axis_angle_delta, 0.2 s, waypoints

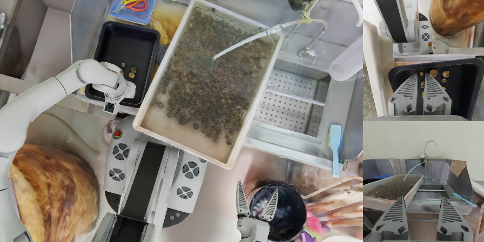R 335 -410 254, 92 3 -38, 2 -100 -2, 119. L 557 147 113, 6 -1 -100, 5 100 0, 21. Camera 374 -127 1400, 10 3 -99, 25 -97 0

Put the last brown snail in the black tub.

right position: 0.0 0.0 0.0; gripper: 11.9
left position: 0.0 0.0 3.0; rotation: -0.52 -0.59 0.61 0.1; gripper: 2.7
